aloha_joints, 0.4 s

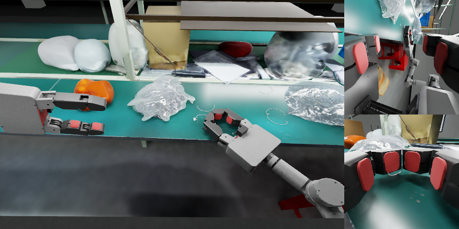R joints 92 -94 85 99 66 -35 114, 660 -163 36, 80 60 -4, 60 -80 -1, 1. L joints -112 -41 92 -91 -117 85 -23, 536 260 139, 18 -93 -31, 0 -32 95, 106. Torso joints 374. Base. Head 0 46. Camera 137 1 574, 69 0 -72, 1 -100 0
[-1.953, -0.723, 1.609, -1.581, -2.048, 1.484, -0.398, 1.00, 1.604, -1.634, 1.484, 1.736, 1.147, -0.618, 1.985, 0.01, 0.374, 0.000, 0.000, 0.000, 0.000, 0.799]

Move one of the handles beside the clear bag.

[-1.953, -0.723, 1.609, -1.581, -2.048, 1.484, -0.398, 1.00, 1.582, -1.634, 1.479, 1.777, 1.116, -0.623, 2.016, 0.00, 0.374, 0.000, 0.000, 0.000, 0.000, 0.799]
